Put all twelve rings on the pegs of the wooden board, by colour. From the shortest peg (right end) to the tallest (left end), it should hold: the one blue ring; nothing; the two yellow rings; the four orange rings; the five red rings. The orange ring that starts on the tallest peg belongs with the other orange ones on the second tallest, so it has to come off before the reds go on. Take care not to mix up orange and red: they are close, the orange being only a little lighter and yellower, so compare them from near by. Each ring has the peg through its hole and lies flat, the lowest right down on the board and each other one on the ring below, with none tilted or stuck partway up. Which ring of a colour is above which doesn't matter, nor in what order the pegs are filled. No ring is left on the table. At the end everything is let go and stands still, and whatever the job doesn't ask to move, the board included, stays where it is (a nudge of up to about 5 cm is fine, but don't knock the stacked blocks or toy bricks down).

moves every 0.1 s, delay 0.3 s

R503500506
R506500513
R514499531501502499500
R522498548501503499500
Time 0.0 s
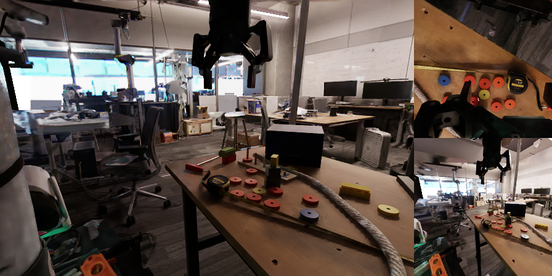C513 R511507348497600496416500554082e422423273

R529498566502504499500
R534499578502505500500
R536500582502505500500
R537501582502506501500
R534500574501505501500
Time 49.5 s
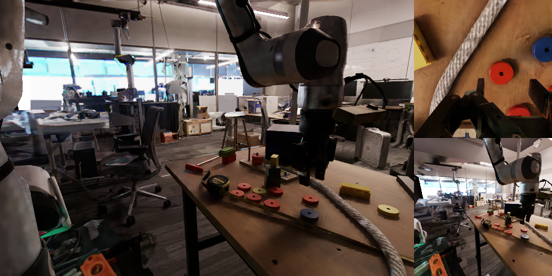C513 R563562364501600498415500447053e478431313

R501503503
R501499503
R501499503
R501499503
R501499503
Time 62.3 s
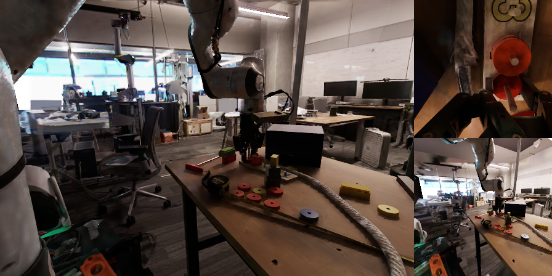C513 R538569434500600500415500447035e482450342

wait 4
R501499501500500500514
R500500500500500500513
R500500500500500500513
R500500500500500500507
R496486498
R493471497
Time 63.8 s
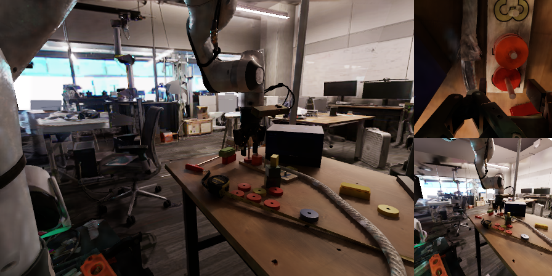C513 R539562434501600501415502447048e481447340

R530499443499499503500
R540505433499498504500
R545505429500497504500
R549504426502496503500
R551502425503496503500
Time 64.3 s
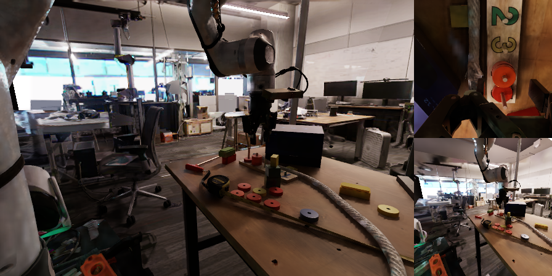C513 R548551421503600499414502449053e480441332

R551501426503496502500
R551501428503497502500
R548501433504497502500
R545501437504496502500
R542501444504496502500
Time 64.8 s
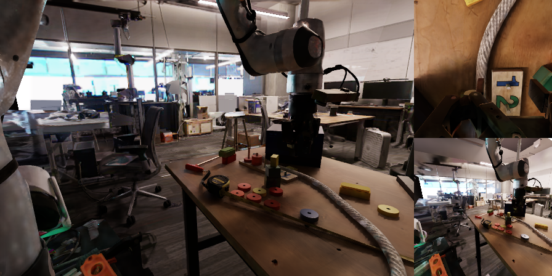C513 R570552391501600497414499449053e485439323

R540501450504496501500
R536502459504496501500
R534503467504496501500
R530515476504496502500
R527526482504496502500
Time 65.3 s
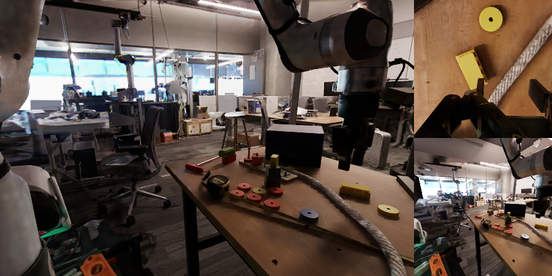C513 R587552364501600497414499449053e490439315

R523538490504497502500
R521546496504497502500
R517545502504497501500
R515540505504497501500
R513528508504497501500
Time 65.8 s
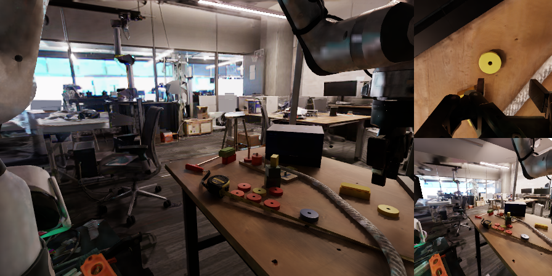C513 R595556351501600497414499448053e494441312

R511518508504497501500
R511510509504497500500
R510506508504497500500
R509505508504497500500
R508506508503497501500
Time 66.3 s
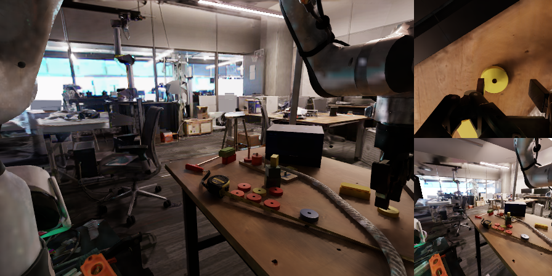C513 R597567350500600497415498448053e499446312

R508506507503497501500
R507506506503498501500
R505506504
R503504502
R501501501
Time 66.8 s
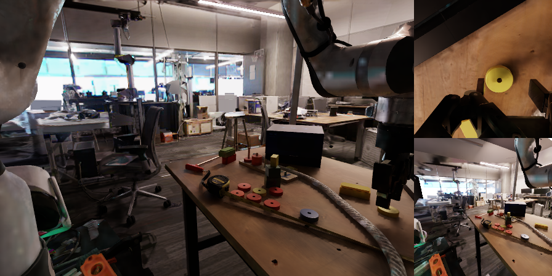C513 R598567351500600498415499447053e499447313

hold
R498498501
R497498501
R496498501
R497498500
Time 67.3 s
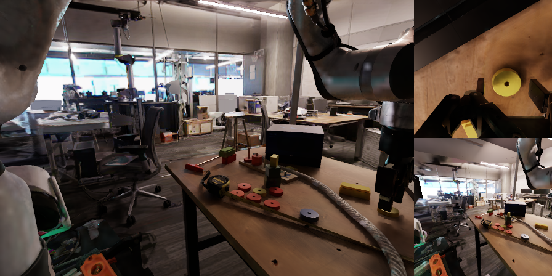C513 R600569351500600500416500446053e501449313

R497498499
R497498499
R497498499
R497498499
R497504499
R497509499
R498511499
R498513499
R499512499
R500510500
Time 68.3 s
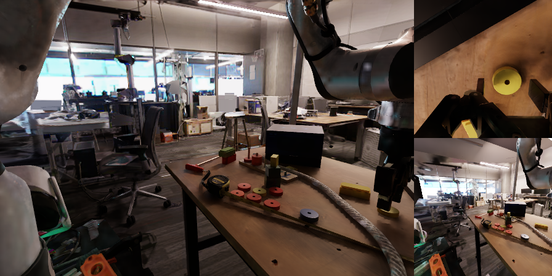C513 R600569352500600500416500446053e501449313

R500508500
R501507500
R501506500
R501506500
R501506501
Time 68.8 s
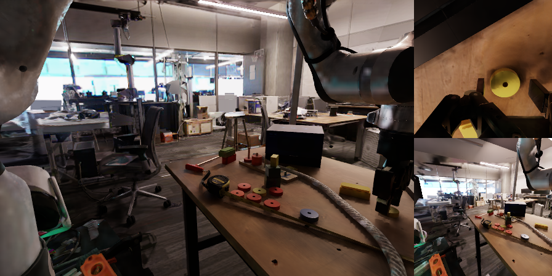C513 R599571352498600500416499446053e501450313

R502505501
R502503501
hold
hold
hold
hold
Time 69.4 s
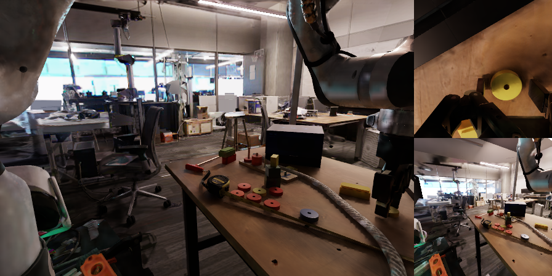C513 R599573352499600500416499446053e502450313

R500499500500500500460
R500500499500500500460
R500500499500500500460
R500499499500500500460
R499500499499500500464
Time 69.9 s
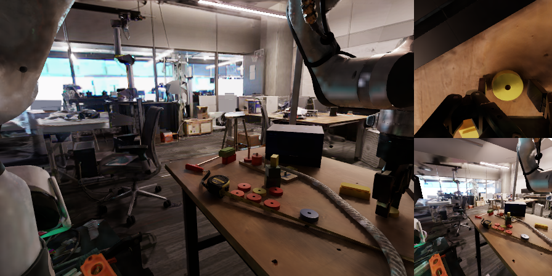C513 R599573352499600500416500446045e502450313

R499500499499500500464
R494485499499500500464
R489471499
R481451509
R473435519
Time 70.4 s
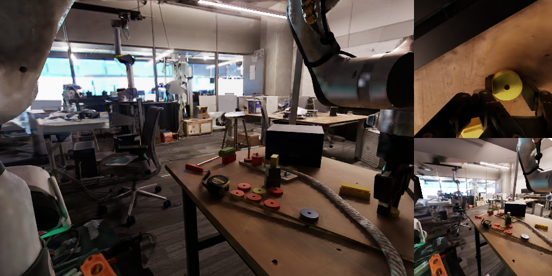C513 R599573352500600500416500446036e501450313

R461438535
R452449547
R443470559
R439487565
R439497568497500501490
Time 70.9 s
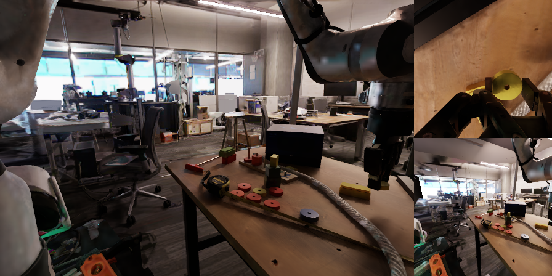C513 R595558359501600502416502446036e495444313

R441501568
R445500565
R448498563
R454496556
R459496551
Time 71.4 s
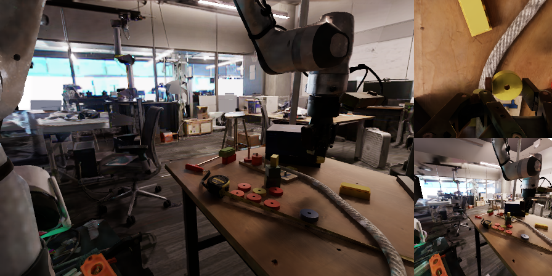C513 R573554387499600502416500445036e487439320

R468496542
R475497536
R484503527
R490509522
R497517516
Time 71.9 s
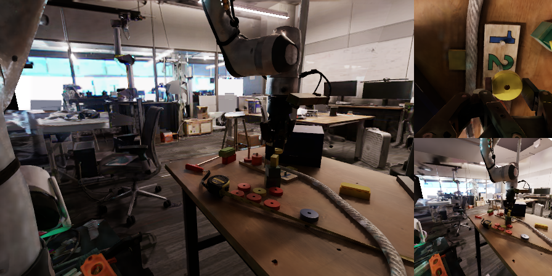C513 R554554409498600501416499445036e482439327

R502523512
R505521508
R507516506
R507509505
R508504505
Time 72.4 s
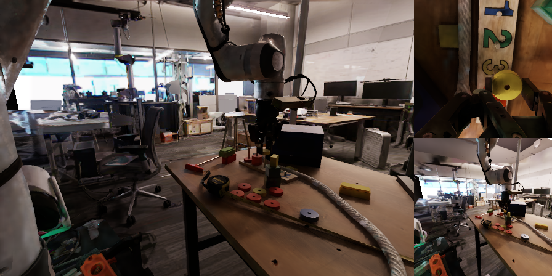C513 R547557415498600500416499445036e481440330

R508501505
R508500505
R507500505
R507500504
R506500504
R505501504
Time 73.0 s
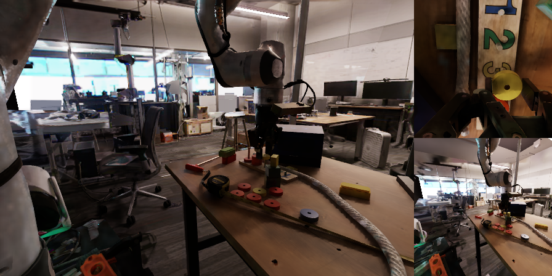C513 R548561415498600500416499446036e482442331

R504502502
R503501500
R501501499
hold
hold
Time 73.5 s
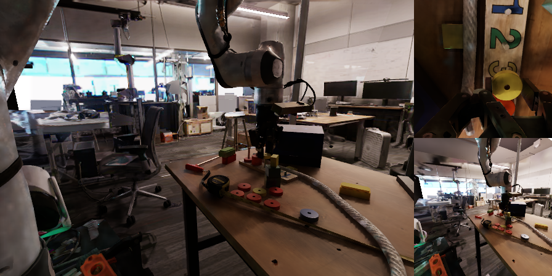C513 R549561417500600500416500446036e483442332

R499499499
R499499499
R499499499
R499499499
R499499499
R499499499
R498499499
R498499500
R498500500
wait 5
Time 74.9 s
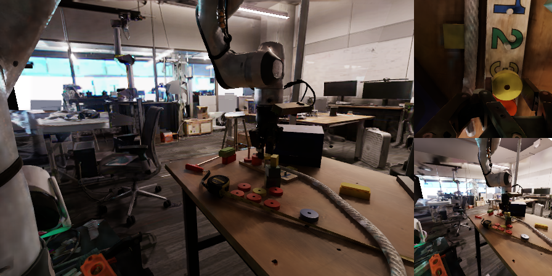C513 R549561417500600500416500446036e483443332

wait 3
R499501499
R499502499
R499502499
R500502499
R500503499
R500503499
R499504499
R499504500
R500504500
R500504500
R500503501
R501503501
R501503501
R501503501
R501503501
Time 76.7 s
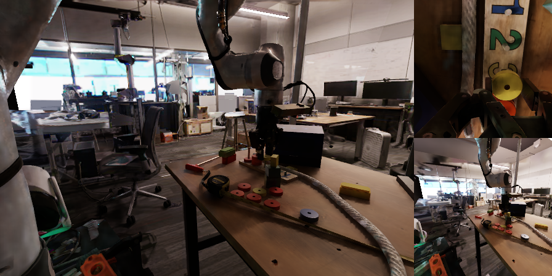C513 R549562417500600499416499446036e483443333

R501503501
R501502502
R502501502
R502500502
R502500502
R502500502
